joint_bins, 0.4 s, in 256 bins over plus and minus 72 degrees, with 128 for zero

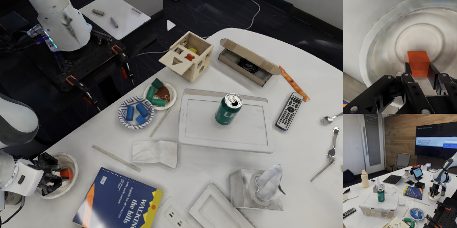R joints -79 54 23 -120 -27 160 -104, 345 -356 40, 8 22 -97, -91 41 2, 29. Camera 693 -178 728, -30 34 -89, 74 68 1

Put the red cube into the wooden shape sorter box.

122 119 133 121 129 125 127 1
